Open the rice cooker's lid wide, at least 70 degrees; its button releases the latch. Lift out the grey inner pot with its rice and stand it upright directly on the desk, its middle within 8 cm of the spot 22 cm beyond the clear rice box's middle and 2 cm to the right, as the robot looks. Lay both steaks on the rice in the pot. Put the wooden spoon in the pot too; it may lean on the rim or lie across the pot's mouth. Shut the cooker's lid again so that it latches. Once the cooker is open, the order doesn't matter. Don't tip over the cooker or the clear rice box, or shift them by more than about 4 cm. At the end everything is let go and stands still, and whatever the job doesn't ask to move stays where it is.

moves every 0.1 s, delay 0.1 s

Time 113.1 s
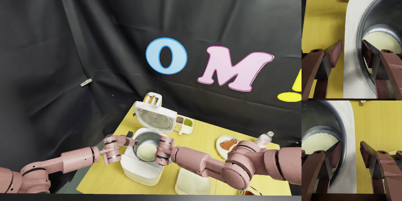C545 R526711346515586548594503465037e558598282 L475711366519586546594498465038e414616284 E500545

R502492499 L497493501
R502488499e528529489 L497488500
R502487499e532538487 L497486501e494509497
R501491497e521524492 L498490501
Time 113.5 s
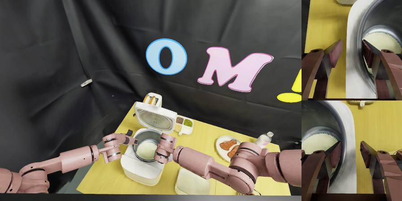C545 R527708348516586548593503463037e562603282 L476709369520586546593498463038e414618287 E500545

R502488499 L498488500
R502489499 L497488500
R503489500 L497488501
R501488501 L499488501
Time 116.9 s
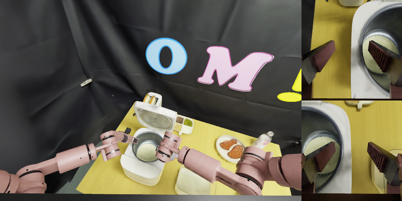C545 R529704348517587547593501463064e567608280 L473705369518587546593500464064e412619286 E500545

R500506500 L499507500
R501507500 L500507500
R500507499 L500507500
R500505500 L500505500
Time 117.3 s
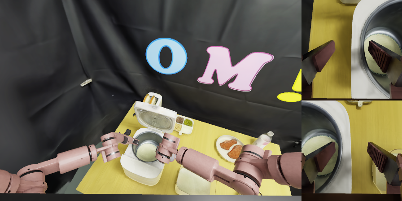C545 R529707347518587547593501463064e566606281 L473708369518587546593500464064e412619286 E500545

R500504500 L499504500
R500505500 L499505500
R500505500 L500505500
R500504500 L500504500
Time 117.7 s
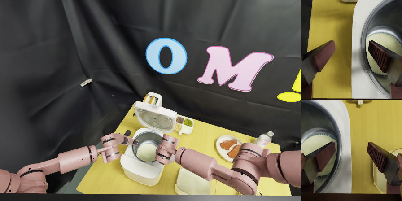C545 R529709347518586547593501463064e564604282 L473709369518587546593500464064e413618287 E500545

R501504500 L499504501
R500503500 L500502501
R500502500e497495505 L500502500
R501502500 L499503500
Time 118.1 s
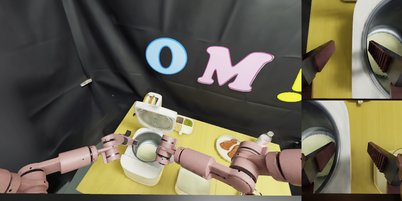C545 R529711347518587547593501463064e562603283 L473711369518587546593500464064e413618287 E500545

R502502501 L499503500
R501503500 L499503500
R501503499 L499503501
R502502500 L499503501
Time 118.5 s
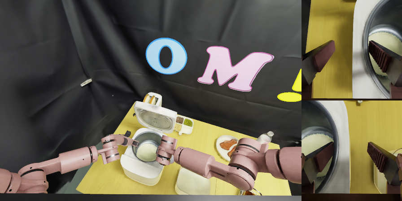C545 R529712347518586547593501463064e562602284 L473712369518587546593500464064e413618287 E500545

R501502500 L499502500
R501502500 L499502500
R501502499 L499502501
R502502499 L499502501
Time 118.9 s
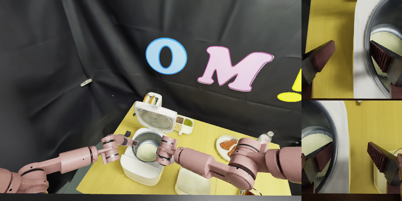C545 R530712347517586547593501463064e562602284 L472712369518587546593500463064e413618287 E500545

R502502499 L498502501
R501502499 L498502500
R502502500 L499502500
R502502499 L499503500
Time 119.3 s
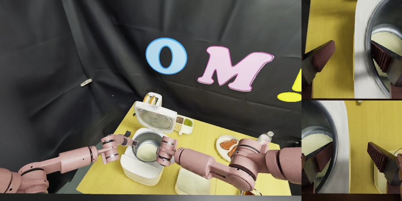C545 R529712347517586547593502463064e562602284 L472713369518587546593500463064e413618287 E500545

R501502499500500500495 L499502501500500500495
R500501500500500500495 L499501500500500500495
R500500500500499499495 L499501500500500500495
R501501500500499499489 L499501500500500500489
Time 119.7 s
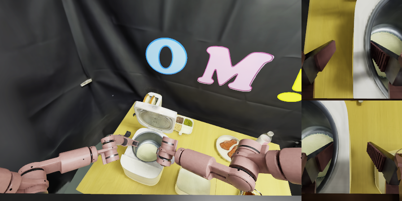C545 R529713347517586548593502464062e563603284 L473713369519587546593499464062e413618287 E500545

R500501500500500500495 L499501500500500501495
R500501500499500500489 L499501500500500501489
R502501499499500500489 L499501500500500500489
R501500499500500500489 L499501500500500500489
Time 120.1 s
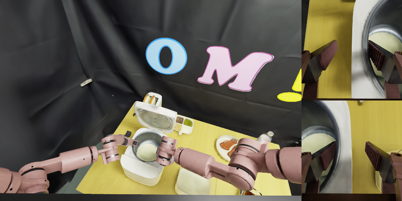C545 R528712348516587548593503464054e562602284 L474713369519586546593499464054e414618288 E500545

R502502499500500499489e498499500 L497501501500500501489
R503502499500500499489 L497501501500500501489
R502501498499500499489 L497502500500500501489
R503502499499499499489 L496502500500500501489
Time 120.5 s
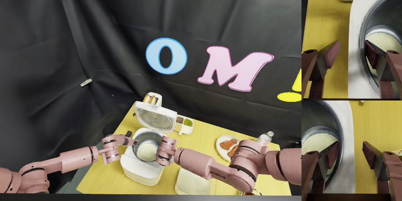C545 R527712348515586548593504464046e562602283 L475712369520586546593498463046e414618288 E500545

R502502499500499499489 L495503499500500501489
R503502499500500499489 L497502499500500501489
R503502498499500499489 L496501500500500501490
R510505496498500497491 L494502501500500501492
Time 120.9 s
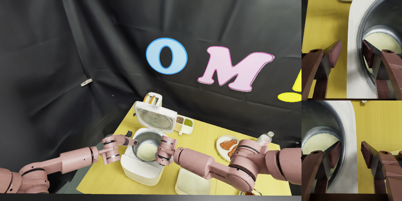C545 R526711348514586549593505464039e562602283 L475712369520586547593498463039e414618287 E500545

R504501500500500498494 L496502501500500501494
R504502499500500499495 L496502501500500502495
R503502498499499499495e504503500 L495502500500500501495 B500501495
R504502498499499499505 L495502500500500501505 B500501494
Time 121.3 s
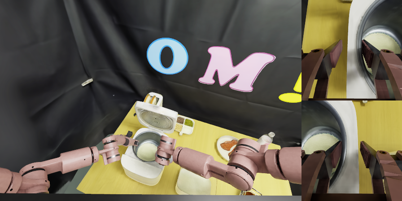C545 R526711348515586549593504464037e561601284 L476712369521586547593497464038e414618287 E500545

R504502499 L495502501 B500501493
R503502499e497497501 L495502501 B500501493
R503502499e497497502 L494502501 B500501491
R503502500 L493502501 B500501491
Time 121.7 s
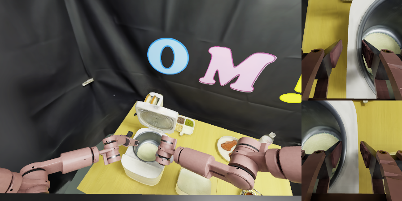C545 R527711348515586548593504464037e562602284 L476712369521586547593497464038e415618287 E500545

R503502499 L493502501 B500501489
R503501498 L492502502 B500501488
R502501498 L491502501 B500501487
R502502499 L491502501 B500501485
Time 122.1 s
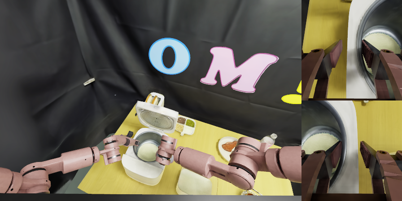C545 R525713348515586548593504465037e561603284 L475713368520586547593497464038e414619286 E500545

R502502499 L492502502 B500501483
R502502499 L491502502 B500501481
R502502499 L491502501 B500501480
R502501499 L493502501 B500501479
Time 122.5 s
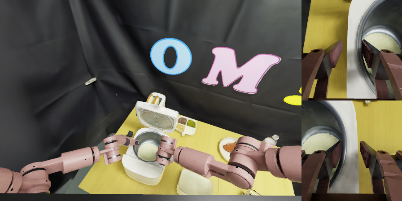C545 R525713348515586549594504465037e560602284 L475713368520586547593497464038e413619286 E500545

R503501499 L493502501 B500501477
R503502499 L492502501 B500501476
R502502499 L492502501 B500501475
R502501499 L492502501 B500501474
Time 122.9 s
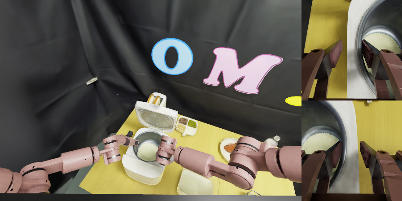C545 R525713348515586548594504465037e560603284 L475713368520586547593497464038e413619286 E500545

R502501499 L492502501 B500501474
R502502499 L492502501 B500501474
R503502498 L492502501 B500501474
R503501498 L492503501 B500501474
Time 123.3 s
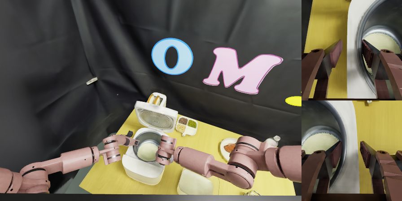C545 R525713348515586548593504465036e560602284 L475713368520586547593497464038e413619286 E500545

R502502499 L493503501 B500501475
R503502499e496498499 L493502501 B500501475
R503501498 L493502501 B500501476
R503502499 L494502501 B500501477
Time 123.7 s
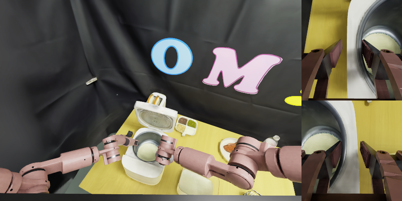C545 R525713348514586548593504465036e560602284 L474713368520586547593497464038e413619286 E500545

R503502499 L495502501 B500501478
R503502499 L495502501 B500501480
R503502499 L494502501 B500501481
R503501499 L495502501 B500501483
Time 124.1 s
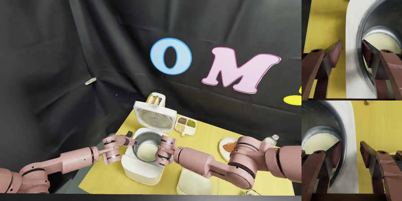C545 R525713347514587548593504465036e560602284 L474713368520586547593498464038e413619286 E500545

R503501499 L495502501 B500501484
R503502499 L495502500 B500501485
R504502498 L495502500 B500501486
R504502498 L496502500 B500501486
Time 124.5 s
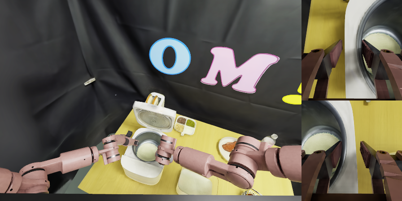C545 R524713347514587548593505465037e560602284 L474713368520586547593498463038e413619286 E500545

R504503499 L496502500 B500501487
R504502499 L495502501 B500501488
R504502498 L495502501 B500501488
R504503498 L496502500 B500501487
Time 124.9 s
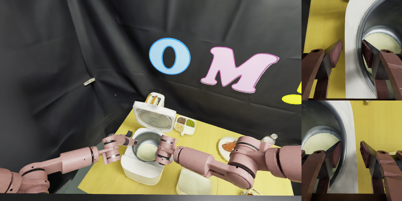C545 R526711348514587548593505464037e562601285 L476712369520586547593498463038e414618287 E500545

R504503499 L496502500 B500501487
R504502499 L495502501 B500501485
R504501499 L495502501 B500501484
R504502499 L495502501 B500501482
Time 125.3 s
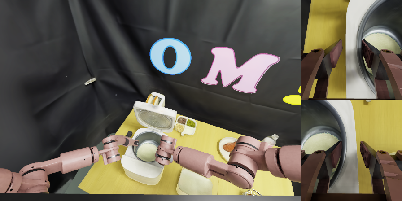C545 R524713347514587548593504465037e560602284 L474713368520586547593498464038e413619286 E500545

R504502499 L495502501 B500501480
R503502498 L494502501 B500501478
R503501498 L496502500 B500501477
R503501499 L496501500 B500501475
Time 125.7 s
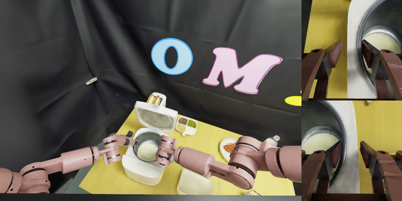C545 R525713348515586548593504465037e560603284 L474713368520586547593497464038e413619286 E500545

R503501499e498499500 L497501500 B500501474
R502499499 L496500500 B500501472
R502497500 L495498500 B500501470
R502496499 L495497500 B500501467
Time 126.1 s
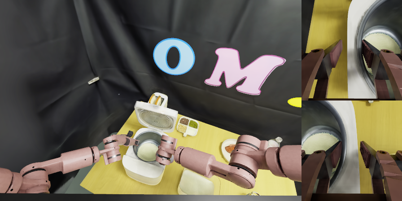C545 R525712347515586548594504465037e562603284 L475712368520586547593498464038e413619285 E500545

R503496499 L495497500 B500501465
R503496499 L496496500 B501501463
R502495499 L496495501 B501501461
R502498499 L496498501 B500501459
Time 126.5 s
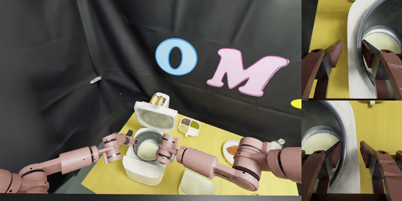C545 R525709347515586548593504465037e565606284 L475710368520586547593498464038e412619285 E500545

R503501500 L496501500 B501501457
R503502499 L496502500 B501501456
R502502499e498502496 L495502501 B501501455
R502501499 L495502501 B501501455
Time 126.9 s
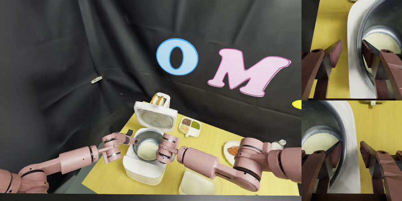C545 R525709347515586548593504465037e566607283 L475709368520586547593498464038e412620285 E500545

R502502498 L495502501 B501501455
R502502499 L496502501 B501501456
R503501499 L496502500 B501501456
R502501499 L495502500 B501501456
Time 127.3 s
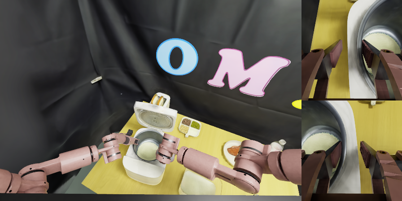C545 R525709347515586548593504465037e565607283 L475709368520586547593498464038e412620285 E500545

R502502499 L496502501 B500501456
R503502499 L496502501 B501501456
R503501499 L496502500 B501501456
R502501499 L495502500 B501501456
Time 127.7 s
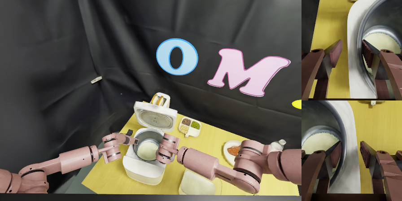C545 R525709347515587548593504465037e565607283 L475709368520586547593498464038e412620285 E500545

R502502499 L495502501 B501501456
R502502499 L496502501 B500501456
R503501499 L496502500 B500501456
R503501499 L495502500 B501501455
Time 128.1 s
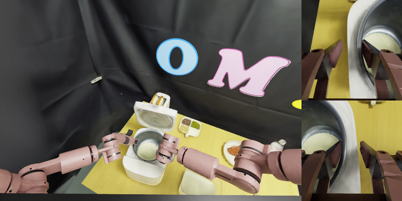C545 R525709347515586548593504465037e565607283 L475709368520586547593498464038e412620285 E500545

R502501499 L495502501 B501501455
R502502499 L495502501 B501501454
R502502499 L495502500 B501501453
R502501499 L495502501 B501501452
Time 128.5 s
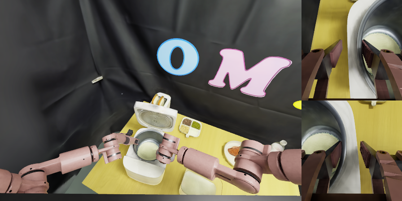C545 R526709348515586548594504465037e565607283 L475709368520586547593498464038e412619285 E500545

R502501499 L495502501 B501501451
R502501499 L495502500 B501501449
R502502499 L495502500 B501501448
R502502498 L495502501 B501501447
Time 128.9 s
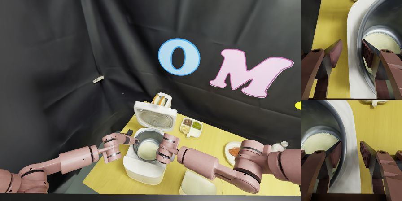C545 R526709348515586548593503465036e566607283 L475709368520586547593497464038e412620285 E500545

R502501498 L495502501 B501501447
R502501499 L495502500 B501501447
R502502499 L495502500 B501501447
R502502499 L495502501 B501501447
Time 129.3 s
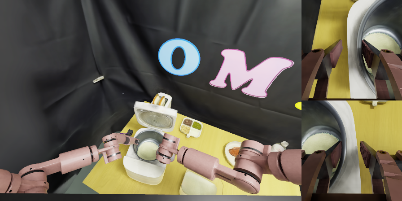C545 R526709348515586548593504464036e566607282 L475709368520586547593497464038e412620285 E500545

R502501499 L495502501 B501501447
R502501499 L495502501 B501501447
R502502499 L495502501 B501501447
R502502499 L495502500 B501501447
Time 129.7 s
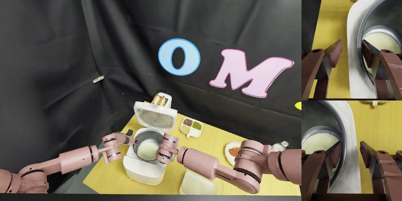C545 R526709348515586548593504465036e565607283 L475709368520586547593498464038e412620285 E500545

R502501499 L495502500 B501501447
R502501499 L495502501 B501501446
R502502499 L495502501 B501501445
R502502499 L495502500 B501501443
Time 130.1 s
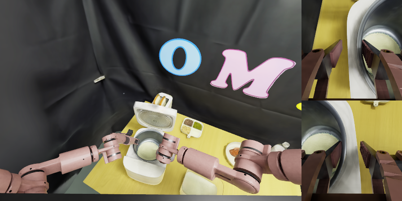C545 R526709348515586548594503465036e565607283 L475709368520586547593498464038e412620285 E500545

R502501499 L495502501 B501501442
R502501498 L495502501 B501501442
R502501499 L495502500 B501501441
R502502499 L495502500 B501501441
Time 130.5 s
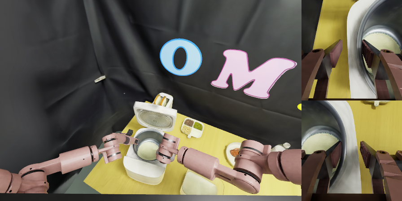C545 R526709348515586548593504464036e566607282 L475709368520586547593498464038e412620285 E500545

R502502499 L495502501 B501501440
R502501499 L495502501 B501501440
R502501499 L495502501 B501501440
R502502499 L495503501 B501501439
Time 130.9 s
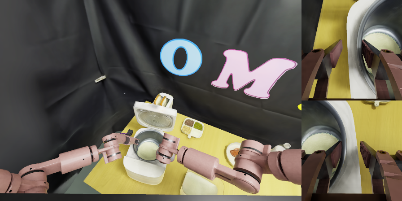C545 R526709348515586548593503465036e565607283 L475709368520586547593497464038e412620285 E500545

R502502499 L495502500 B501501439
R502501499 L495502500 B501501438
R502501498 L495502501 B501501437
R502501499 L495502501 B501501436
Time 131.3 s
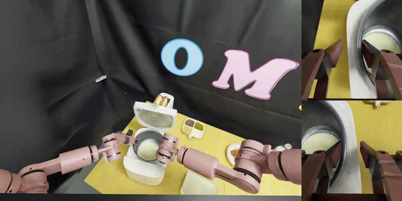C545 R526709348515586548593504465036e565607283 L475709368520586547593497464038e412620285 E500545

R502502499 L495502500 B501501434
R502502499 L495502500 B501501433
R504501498 L497502501 B501501431
R505500498500501499500 L498502502 B501501429
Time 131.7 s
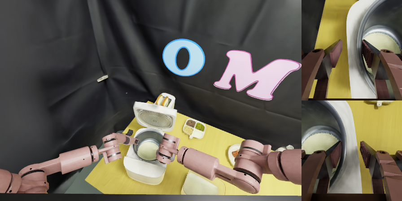C545 R526709348515586548594504465036e566607283 L475709368520586547593498464038e413619285 E500545

R508500498 L502500502500502501500 B501501427
R509500497500502499500 L504499503 B501501426
R511499496 L506499503500502501500 B501501424
R512497495499502499500 L507497503500503501500 B501501422
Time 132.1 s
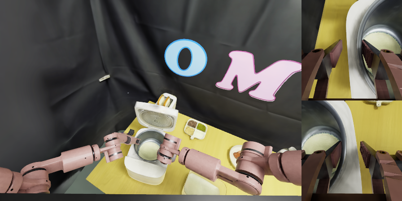C545 R527708347516586548593504462036e568609282 L477709368521586546593498462038e414618286 E500545

R512496496 L507495503 B501501421
R513495495500502500500 L508494503500502501500 B501501419
R514494495500503500500 L509493503 B501501418
R513493495 L508492503500502500500 B501501415
